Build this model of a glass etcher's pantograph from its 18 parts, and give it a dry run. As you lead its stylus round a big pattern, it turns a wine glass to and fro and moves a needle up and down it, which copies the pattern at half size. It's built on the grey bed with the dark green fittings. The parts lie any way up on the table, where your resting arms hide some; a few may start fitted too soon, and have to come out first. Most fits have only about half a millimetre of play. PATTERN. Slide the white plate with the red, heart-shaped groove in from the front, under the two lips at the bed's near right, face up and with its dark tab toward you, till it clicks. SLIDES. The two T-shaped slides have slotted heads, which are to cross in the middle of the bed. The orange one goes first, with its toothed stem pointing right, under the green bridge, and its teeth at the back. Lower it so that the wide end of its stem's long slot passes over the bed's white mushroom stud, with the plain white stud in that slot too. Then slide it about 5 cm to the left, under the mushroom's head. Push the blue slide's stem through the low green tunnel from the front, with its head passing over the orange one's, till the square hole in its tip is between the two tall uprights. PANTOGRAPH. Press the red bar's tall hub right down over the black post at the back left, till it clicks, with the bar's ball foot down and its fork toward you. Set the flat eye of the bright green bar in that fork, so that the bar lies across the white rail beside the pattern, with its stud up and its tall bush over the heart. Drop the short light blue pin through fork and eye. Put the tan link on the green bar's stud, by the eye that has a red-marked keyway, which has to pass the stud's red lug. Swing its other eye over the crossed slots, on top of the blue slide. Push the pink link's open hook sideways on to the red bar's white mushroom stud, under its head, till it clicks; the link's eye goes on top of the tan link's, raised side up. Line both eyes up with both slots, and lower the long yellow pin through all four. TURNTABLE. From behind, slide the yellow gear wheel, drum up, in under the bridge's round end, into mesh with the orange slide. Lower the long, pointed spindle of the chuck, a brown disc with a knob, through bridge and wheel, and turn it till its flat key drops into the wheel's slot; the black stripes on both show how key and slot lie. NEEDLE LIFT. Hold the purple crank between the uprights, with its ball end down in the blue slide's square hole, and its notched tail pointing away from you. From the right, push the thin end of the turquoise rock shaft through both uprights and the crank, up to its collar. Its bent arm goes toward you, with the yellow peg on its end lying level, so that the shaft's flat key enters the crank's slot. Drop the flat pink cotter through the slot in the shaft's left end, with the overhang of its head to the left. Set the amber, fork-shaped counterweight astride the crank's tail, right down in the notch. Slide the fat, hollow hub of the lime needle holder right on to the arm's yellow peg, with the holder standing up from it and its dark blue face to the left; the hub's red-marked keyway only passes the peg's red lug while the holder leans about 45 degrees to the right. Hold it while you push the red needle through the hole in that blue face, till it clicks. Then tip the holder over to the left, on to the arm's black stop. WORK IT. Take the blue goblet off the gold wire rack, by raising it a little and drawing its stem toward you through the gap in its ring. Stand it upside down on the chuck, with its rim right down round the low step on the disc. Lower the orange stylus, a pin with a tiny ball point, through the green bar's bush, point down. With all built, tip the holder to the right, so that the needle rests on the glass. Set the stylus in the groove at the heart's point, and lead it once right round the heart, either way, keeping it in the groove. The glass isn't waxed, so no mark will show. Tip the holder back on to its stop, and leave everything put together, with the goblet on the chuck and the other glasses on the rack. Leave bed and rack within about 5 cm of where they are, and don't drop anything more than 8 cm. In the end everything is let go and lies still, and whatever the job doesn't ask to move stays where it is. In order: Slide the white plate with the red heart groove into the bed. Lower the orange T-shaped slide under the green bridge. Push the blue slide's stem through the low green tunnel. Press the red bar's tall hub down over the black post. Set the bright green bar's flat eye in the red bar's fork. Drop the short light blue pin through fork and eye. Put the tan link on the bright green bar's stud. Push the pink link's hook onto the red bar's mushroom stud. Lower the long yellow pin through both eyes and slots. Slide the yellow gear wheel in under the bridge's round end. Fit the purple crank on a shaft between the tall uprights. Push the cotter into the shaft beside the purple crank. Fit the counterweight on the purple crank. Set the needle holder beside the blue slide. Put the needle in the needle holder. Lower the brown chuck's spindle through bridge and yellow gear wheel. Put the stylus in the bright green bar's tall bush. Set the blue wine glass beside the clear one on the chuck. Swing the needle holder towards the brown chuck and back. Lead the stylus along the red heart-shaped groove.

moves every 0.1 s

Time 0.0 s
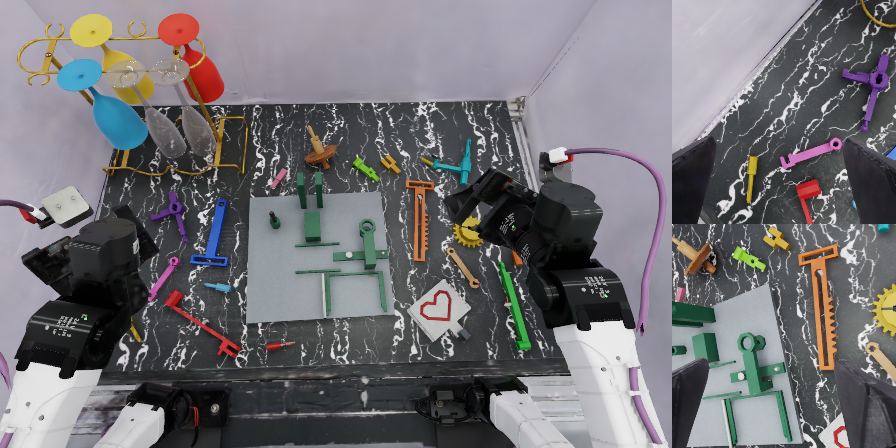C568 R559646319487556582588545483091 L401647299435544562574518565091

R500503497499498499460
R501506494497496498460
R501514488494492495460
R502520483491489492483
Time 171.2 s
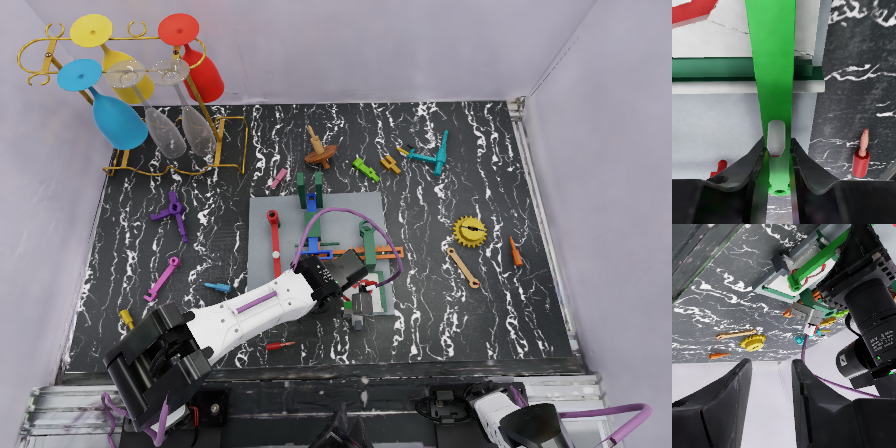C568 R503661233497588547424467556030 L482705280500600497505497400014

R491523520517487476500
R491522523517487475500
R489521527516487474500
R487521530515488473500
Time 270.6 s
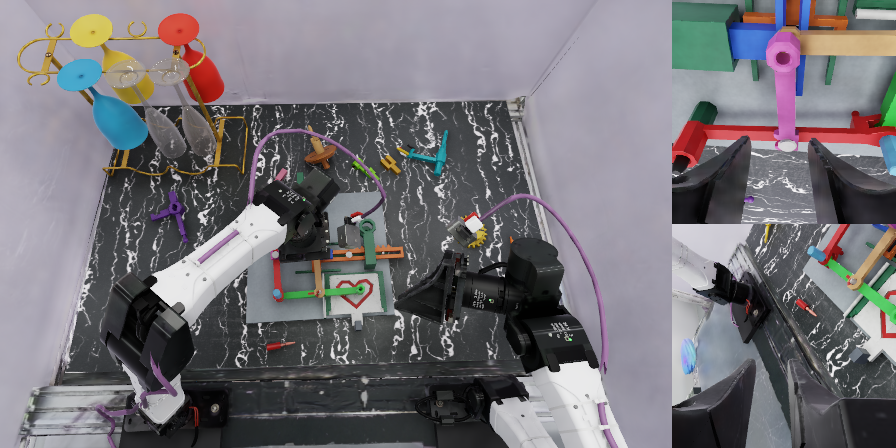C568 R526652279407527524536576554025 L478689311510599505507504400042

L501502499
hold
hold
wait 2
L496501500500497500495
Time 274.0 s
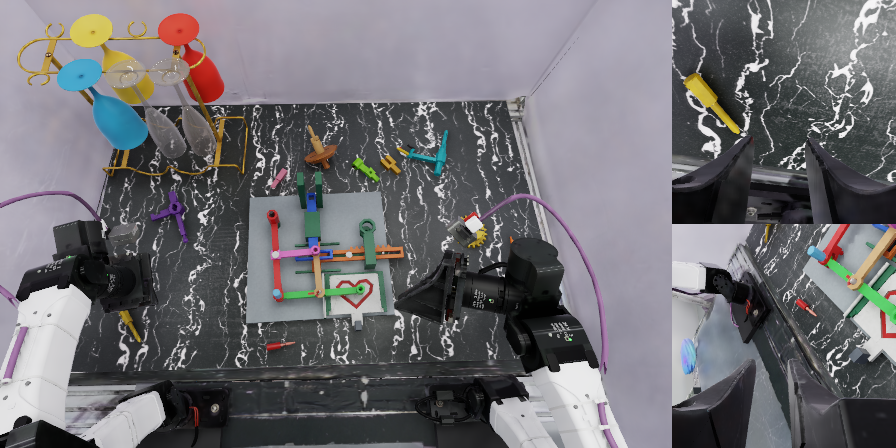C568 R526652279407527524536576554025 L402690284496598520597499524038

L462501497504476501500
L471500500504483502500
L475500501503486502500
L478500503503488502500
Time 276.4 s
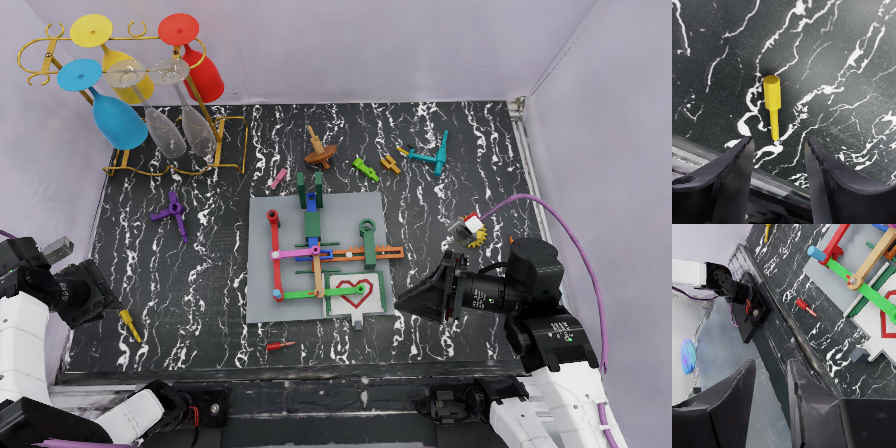C568 R526652279407527524536576554024 L385690281488597522582497558038

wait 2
L499508498
L498515498499499500500
L497525497498499500500
L498533495497499499500
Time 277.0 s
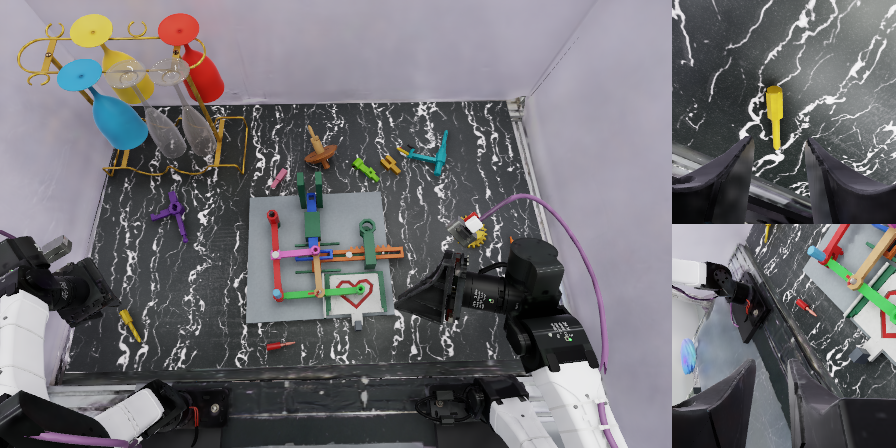C568 R526652279407527524536576554024 L383693282487597522581497558038

L502530492496500498500
L502527492495500498500
L502523494495500498500
L503525493494500496500
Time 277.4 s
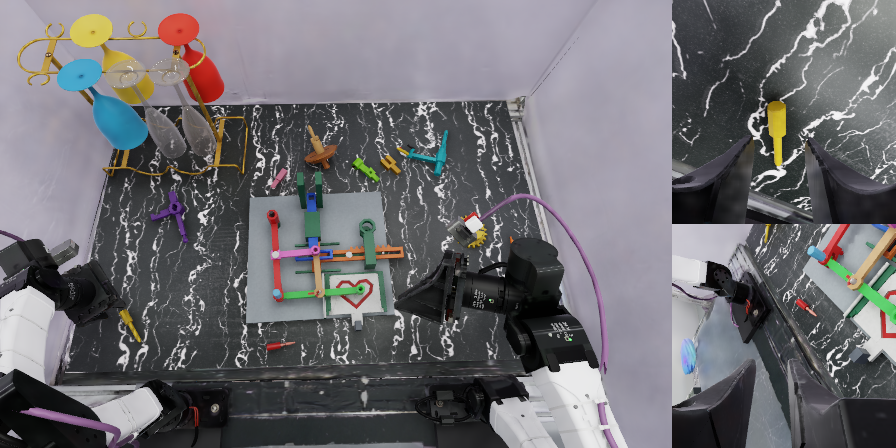C568 R526652279407527524536576554024 L382699282489597520581497559038

L505526491492501495500
L506521490493501495500
L506517491493501496500
L505514492494501496500
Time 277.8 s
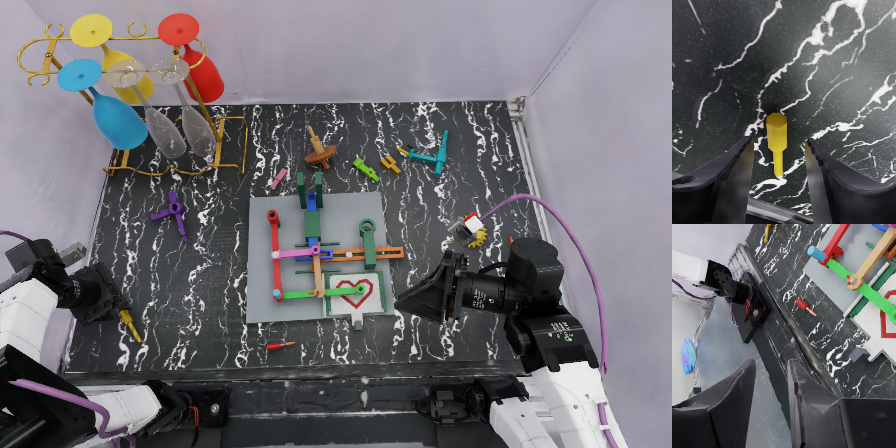C568 R526652279407527524536576554024 L383704282493599514580497559038

L504514492494501496500
L504512493495501497500
L502510495496501497500
L502509497496501497500
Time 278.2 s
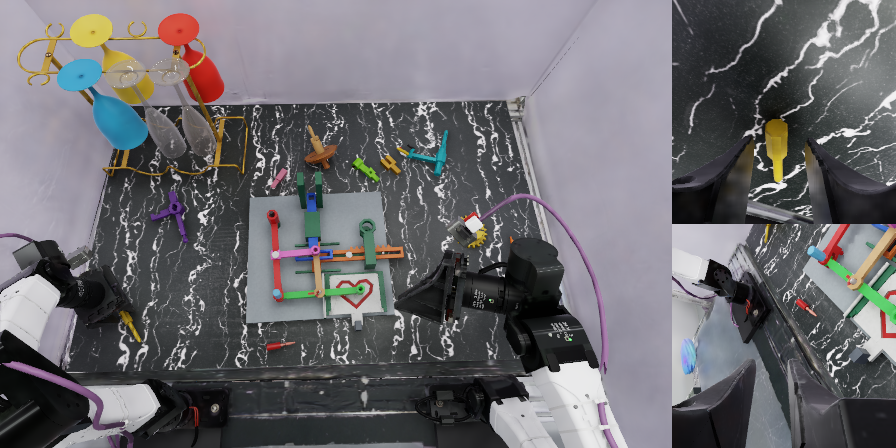C568 R526652279407527524536576554024 L383707281496599510580497560038

L502507497496501498500
L501504498
L501501498
hold
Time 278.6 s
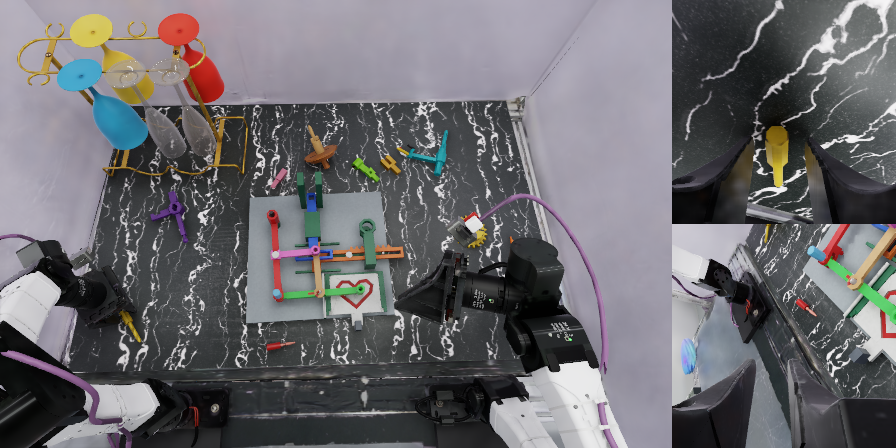C568 R526652279407527524536576554024 L383709280498600508580497560038

L501500498
L501500497
L501500498
L502500498
L502500498
L501500498
L501500498
L501500498
L502500498
L502500498500500499462
L501500498500500499462
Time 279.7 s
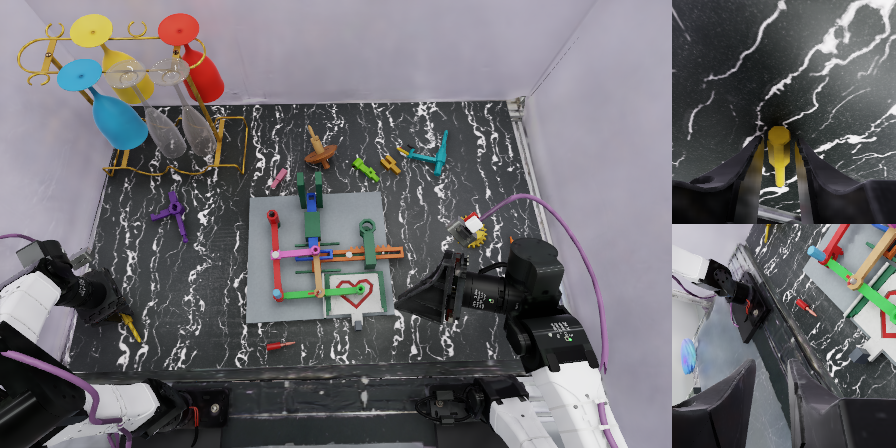C568 R526652279407527524536576554024 L383709280497600508580498559019

L501500498500500499476
L502500499500500499487
L501500499500500500487
L501500500500500500487
R498504504499501501500 L501492500
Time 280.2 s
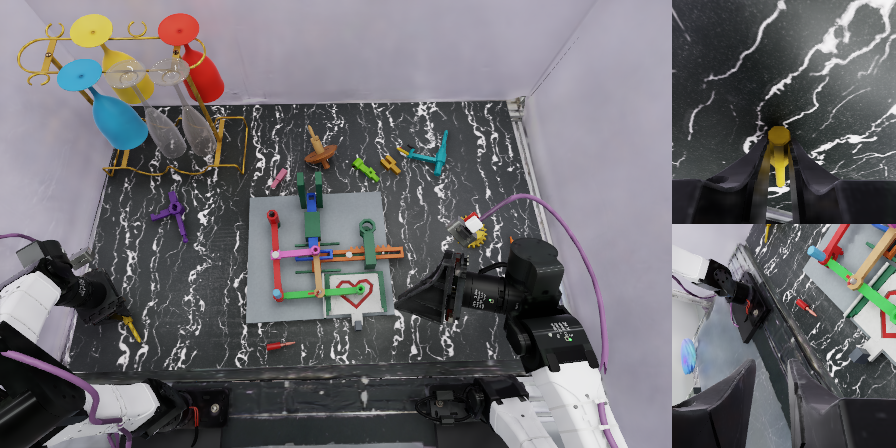C568 R526652279407527525536576554024 L383709280497600507581498559014

R497508509499502502500 L501485499
R493517519498505504500 L498481506502501503490
R490524527498507505500 L493479514505503506490
R487528535499509505500 L490482524508505510490
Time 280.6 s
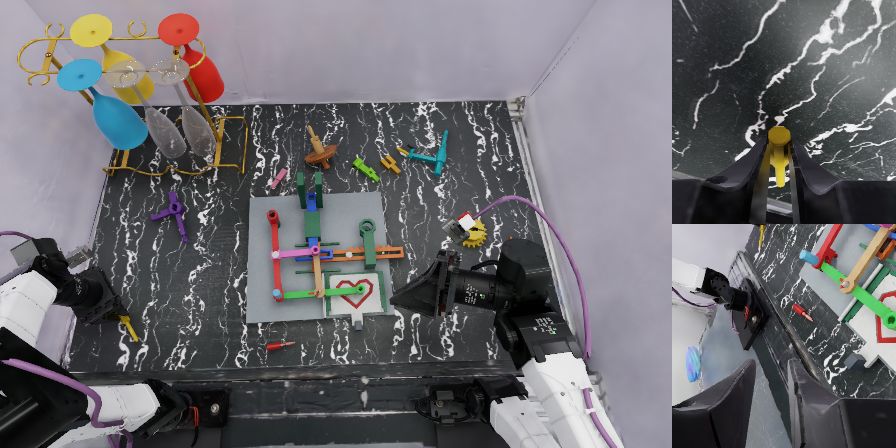C568 R524658282407525526535580548024 L383705281496600508581498559014

R486525540501510506500 L489486530509507513490
R488517540504510506500 L490489531510507514490
R488515541505511507500 L486488539513507516490
R487512541507511508500 L484486545515508518490
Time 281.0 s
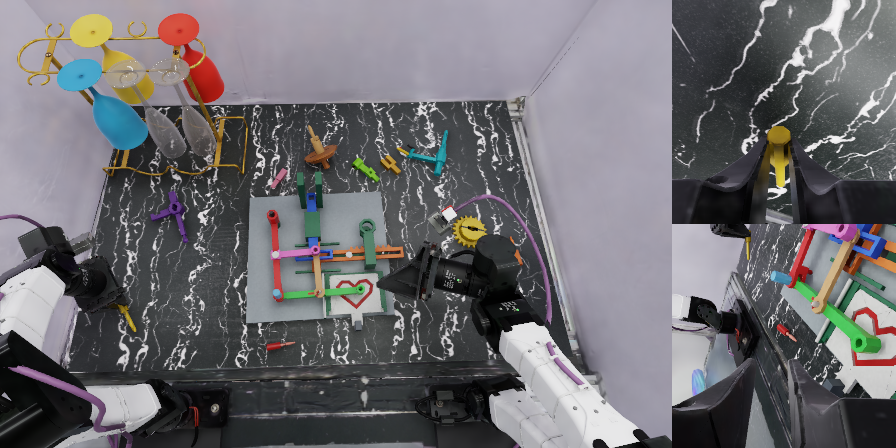C568 R521670292408524532536585539024 L382704287488598514585503552014

R489508535507510507500 L485486541514506517490
R489508534507510507500 L487483546516507518490
R490505534508510507500 L487480550518507519490
R491501527508507506500 L488481543516505516490
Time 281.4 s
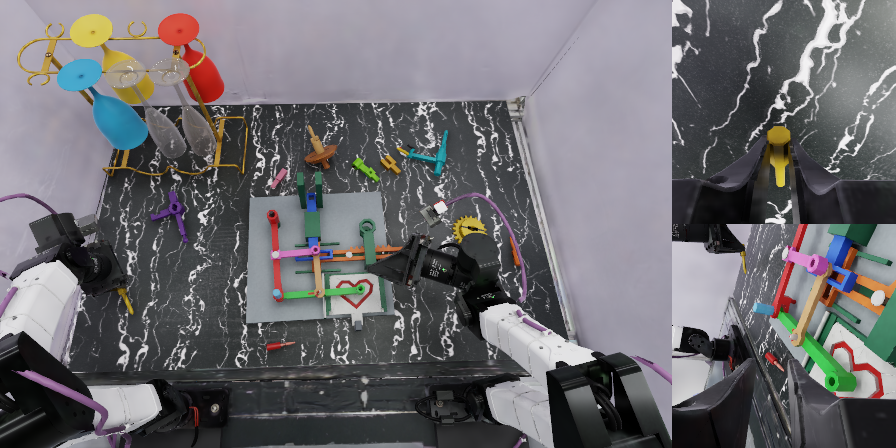C568 R517677301410521538535587535024 L380702297477594525588509546014

R493503523506507505500 L491479546518506516490
R493499521507507505500 L493476547519505517490
R494498518507506504500 L495478542517505515490
R495500516505505503500 L499474545519505515490
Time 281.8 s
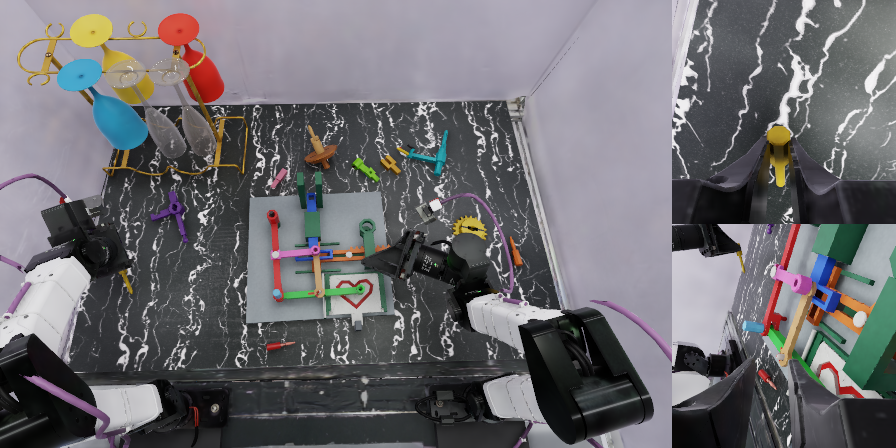C568 R516681305411518542533588533024 L380698308469587537590515541014

R496496515506505503500 L501473545519505515490
R496494513506504503500 L501475540518504514490
R496494510505503502500 L505472542519504514490
R497491508505502502500 L507470542521504514490
